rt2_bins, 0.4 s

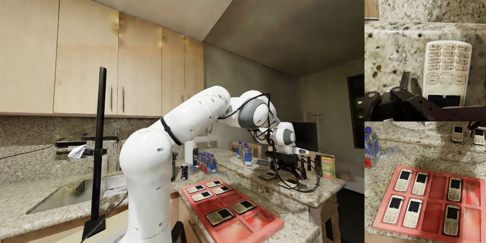R 734 -221 139, -1 0 -100, 27 96 -1, 86. Camera -126 -287 467, 65 76 5, 76 -65 -1

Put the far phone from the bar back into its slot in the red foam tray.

0 128 128 128 128 128 128 7
